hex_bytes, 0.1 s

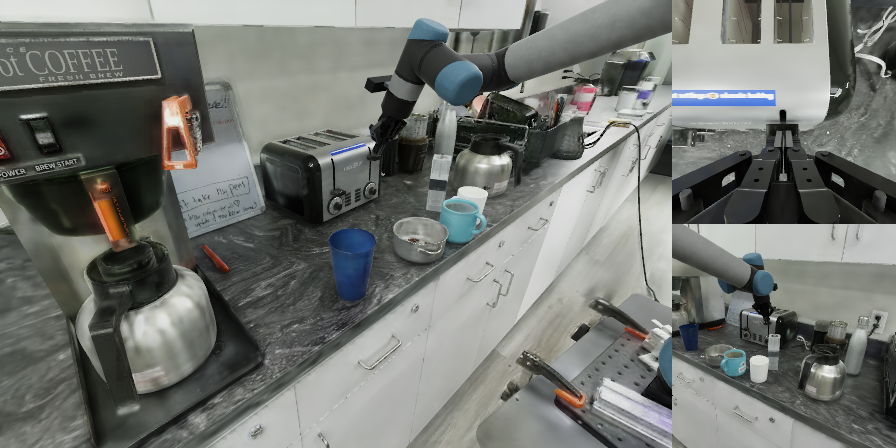R 109 246 850, -29 91 30, 73 1 69, 1. Camera 425, -1 49 87, 100 2 0

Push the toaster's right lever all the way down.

7E07FE852800800800FFF
